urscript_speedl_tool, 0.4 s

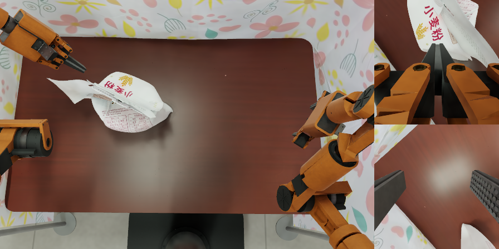R 288 774 196, 7 99 15, -55 17 -82, 71. L -282 795 351, 51 85 -12, -66 30 -69, 0. Camera 1048, 0 97 24, 100 0 0

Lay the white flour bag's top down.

speedl(in_tool([0.000, 0.000, 0.000, 0.00, 0.00, 0.00]), a=5) # right
rq_move(1) # right
speedl(in_tool([-0.006, 0.006, 0.001, -0.02, -0.01, -0.01]), a=5) # left
rq_move(255) # left
